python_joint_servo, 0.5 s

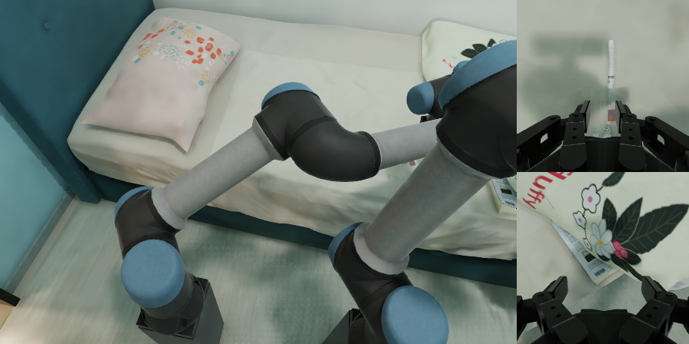R joints -236 -77 101 -126 -85 -23, 466 -657 209, 17 -12 -98, -53 -85 1, 85. L joints -235 -27 36 -99 -90 14, 599 -392 65, 0 0 -100, -94 -34 0, 30. Camera -194 1 864, 59 11 -80, 19 -98 0
right.servo_j([-4.110, -1.337, 1.770, -2.198, -1.488, -0.399])
right.gripper.move(0.085)
left.servo_j([-4.109, -0.466, 0.628, -1.733, -1.570, 0.248])
left.gripper.move(0.030)

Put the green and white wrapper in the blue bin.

left.servo_j([-4.112, -0.461, 0.642, -1.754, -1.570, 0.245])
left.gripper.move(0.040)
